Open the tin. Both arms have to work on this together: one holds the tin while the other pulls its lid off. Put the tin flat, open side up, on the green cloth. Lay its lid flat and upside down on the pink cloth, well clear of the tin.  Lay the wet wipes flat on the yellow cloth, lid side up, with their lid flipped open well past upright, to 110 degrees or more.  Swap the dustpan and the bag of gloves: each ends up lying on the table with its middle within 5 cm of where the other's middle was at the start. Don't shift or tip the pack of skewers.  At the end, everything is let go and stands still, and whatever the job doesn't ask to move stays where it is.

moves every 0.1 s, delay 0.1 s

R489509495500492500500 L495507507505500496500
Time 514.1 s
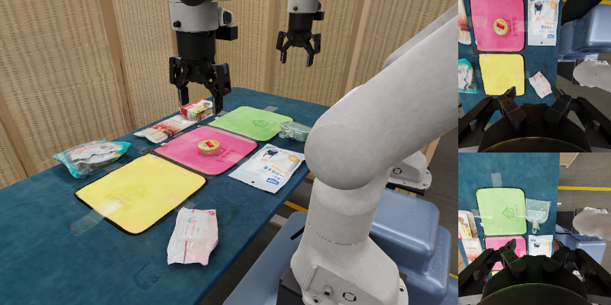C530 R557558501500600498580499441085e653471433 L486557400501600502582500443085e581472330

R478518490500485500500 L491513514510500493500
R477520489500484500500 L490515515510500492500
R471529484499481499500 L487521518512501490500
R469534482499479498500 L486524521513501489500
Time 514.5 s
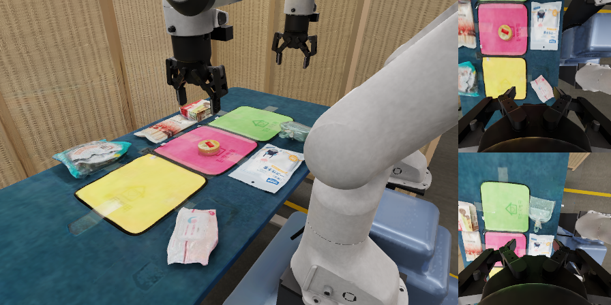C530 R552560499499600500587501451085e651470436 L484559403506599511583501444085e577470331

R474530485499482499500 L487520519511502490500
R472532484498480498500 L485521520512502490500
R470533483498478499500 L484521523514502489500
R474527485498481499500 L486518520512501491500
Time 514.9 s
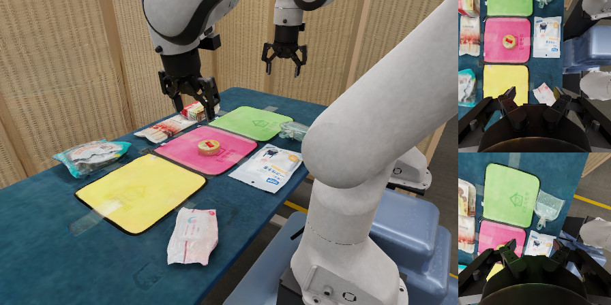C530 R545566496500600500594500467085e646467441 L481564407514597522583501444085e570468333

R471529484498480499500 L484520520512501490500
R468530483498479499500 L483521522513501489500
R472525486498482499500 L485518519511502491500
R468527484498481499500 L482521519511502491500
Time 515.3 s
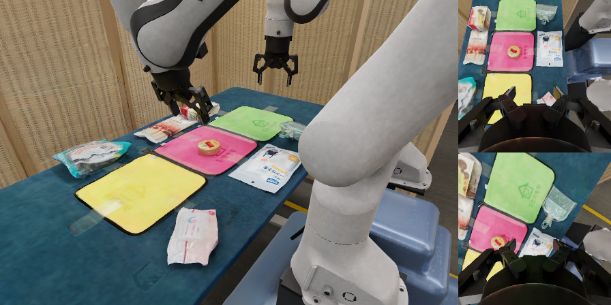C530 R537575492499600501599501489085e638465446 L478569413524590536583500444085e559465337

R465529483498479499500 L481523521512501491500
R469525486498482499500 L484519519511501492500
R467528484498480498500 L483522519511501491500
R465530483498478498500 L482522521513502490500
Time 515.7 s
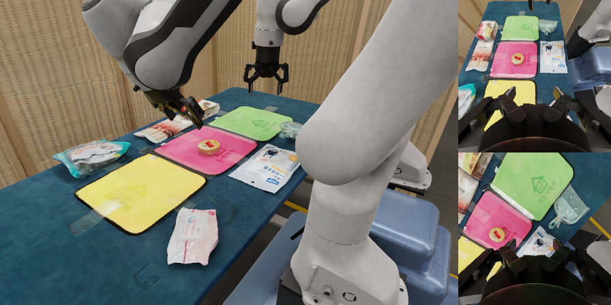C530 R529581488499600500600500507085e629464451 L474574418531583547583501444085e549464344

R470525486499482499500 L485518518511502491500
R467528485499481499500 L484521518511502491500
R465530484499479499500 L483522520513502490500
R471526487499481499500 L486518517511502491500
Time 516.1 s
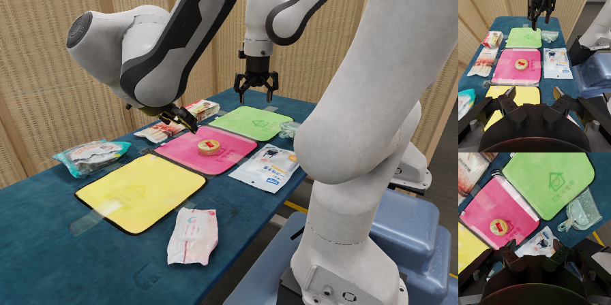C530 R521587484499600500597501526085e619464454 L471578424538573557583501444085e539465353

R468529486499480498500 L484521518512502490500
R466531486499478498500 L482523520513502490500
R471527488500482498500 L484519517512502492500
R468529487500480499500 L482522517512502491500
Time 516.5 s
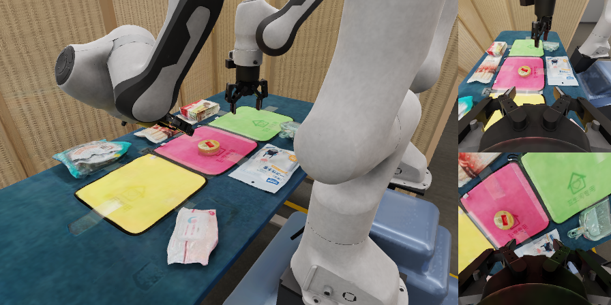C530 R513594480499600499590501544085e609465457 L468583429544562565582500443085e529468363

R466532486500478499500 L481523518514502490500
R471527489501481499500 L483518514512501491500
R470528489501480498500 L482521514513501491500
R470528489501481499500 L483520515512501492500
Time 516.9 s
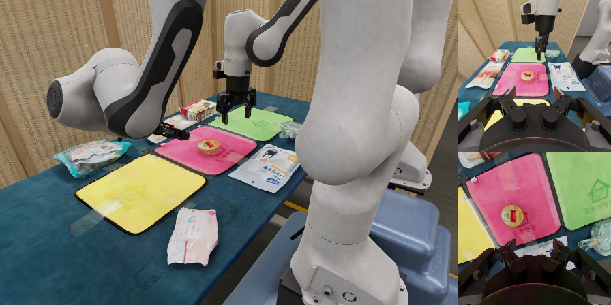C530 R505600476499600499580501559085e599468459 L464588433550550571582499443085e519473372

R471527489501481499500 L485518516513501492500
R478522492501486499500 L488515512510501494500
R481520493501488499500 L489513511509501495500
R483517495501489499500 L490510510508501495500
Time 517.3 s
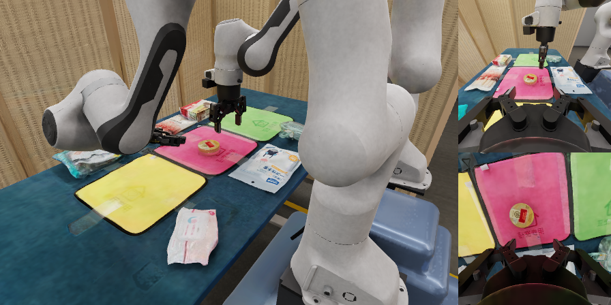C530 R499606473500600499571501570085e591471461 L461592437553541574582498443085e510480377

R484515495501489499500 L490508509509501496500
R485514495501490499500 L491507508508501496500
R486514495501491499500 L491507507508500497500
R488514495501492499500 L492507506507500497500
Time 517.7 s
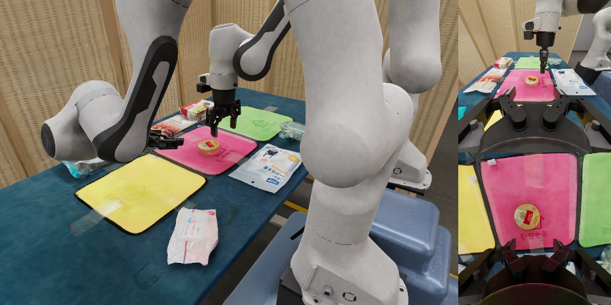C530 R496608472500600499566501575085e588473462 L460593439555536576581499442085e506483379

R488514496501492499500 L493507506507500497500
R489513496500492500500 L494506506507500497500
R490512497500493500500 L494505505506500497500
R492510498500495500500 L495504504505500498500
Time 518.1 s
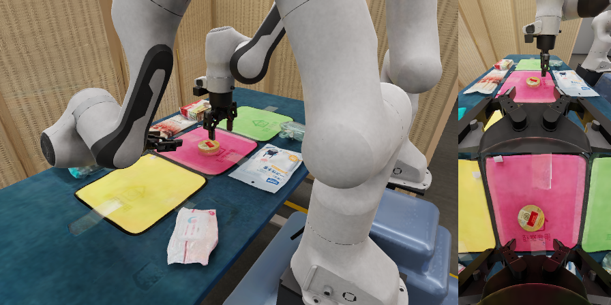C530 R493610471500600499561501579085e585474462 L459595440555531577581499442085e503486381

R494509498501496499500 L495503503504500499500
R496507499501497499500 L496502502504500499500
R496507499501497499500 L497501502504500499500
R497506499 L497501501504500499500
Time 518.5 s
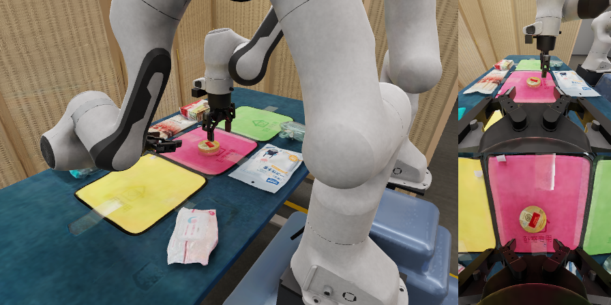C530 R493610470500600499560501580085e584475462 L458595441556530577581499442085e502488381

R497506499 L497501501504500499500
R498506499 L497502501503500499500
R498505499 L498502500
R499503499 L499502501
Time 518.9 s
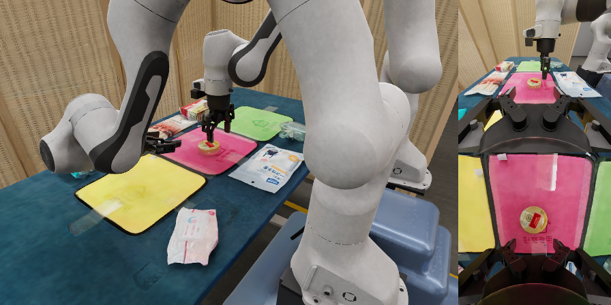C530 R492612470500600500558500581085e583475463 L457596441556527578581499442085e501489381

hold
hold
R501498501 L501498500
R501498501
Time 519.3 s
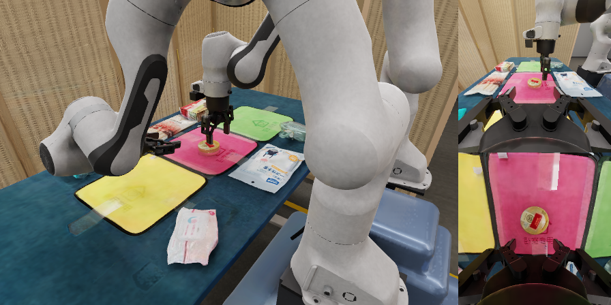C530 R491612470500600500558500581085e582476463 L457596441556527578581500442085e500489381

R502498501
R502498501
R502498501
R502498501
R502498501
R502498501
R502498501
R502498501
R502498501
R502498501
R502498501
R502499500
R501514501
R500529501
R496539503
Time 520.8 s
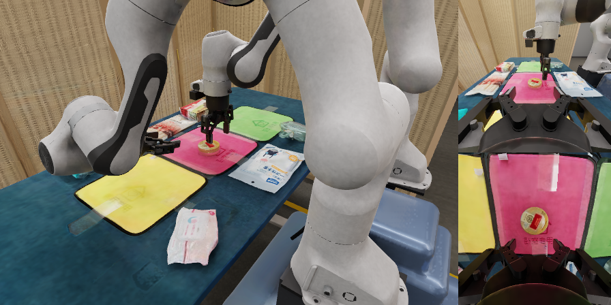C530 R492613470501600500558499582085e581477463 L457596441556527578581500442085e500489381

R492545504
R489541503
R482530505
R477518507
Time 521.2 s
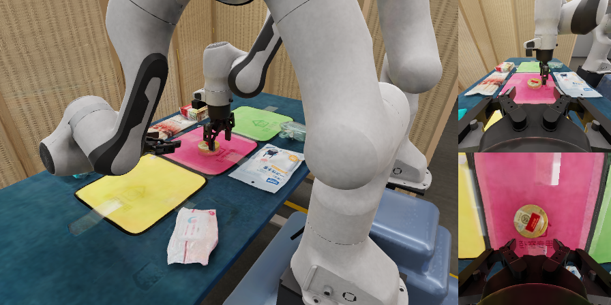C530 R493622472502600500557499582085e577480465 L457596441556527578581500442085e500489381

R473510508
R477507507
R481508506
R484510505
